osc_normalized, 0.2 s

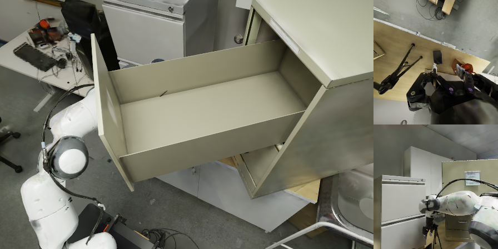R 706 142 180, 11 10 -99, -37 93 6, 61. Camera 110 -346 1106, 51 30 -81, 50 -87 -1

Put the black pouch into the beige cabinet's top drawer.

[0.019, -0.028, -0.009, -0.008, -0.011, -0.018, -0.52]
